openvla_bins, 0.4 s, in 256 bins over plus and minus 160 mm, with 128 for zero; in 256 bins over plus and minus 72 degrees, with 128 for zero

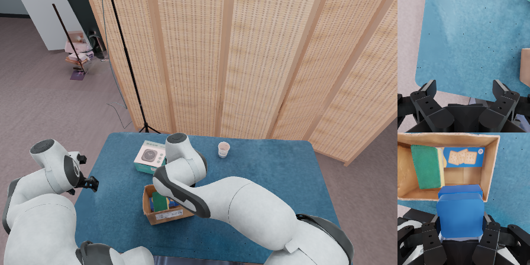R -81 269 901, -2 77 64, 97 -14 20, 55. L -499 257 894, -2 65 76, 99 -11 11, 85. Camera 1129, 1 -65 -76

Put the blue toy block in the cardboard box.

110 120 163 128 129 129 47 128 128 128 128 128 128 254
